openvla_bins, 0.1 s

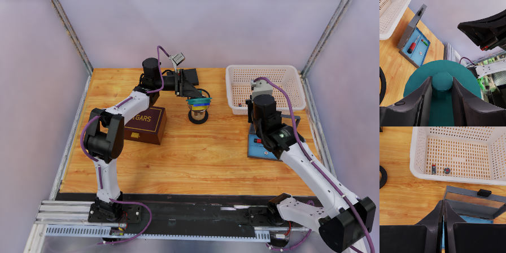R 238 -72 863, 6 -60 80, 98 -9 -15, 0. L 34 -128 910, 100 1 3, 3 10 -99, 24. Camera 976, -2 -50 -86

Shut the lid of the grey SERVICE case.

133 125 132 121 127 130 0 128 126 129 136 128 128 0
